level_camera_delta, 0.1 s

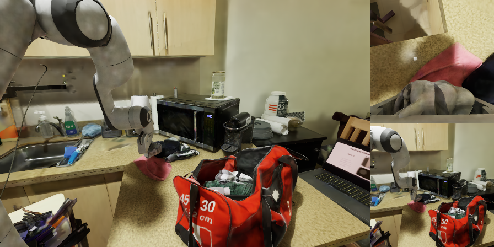R -202 399 740, 4 100 2, -2 -2 100, 63. Camera 515, -1 33 94, 100 3 0

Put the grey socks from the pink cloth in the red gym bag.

R495496496498499503498
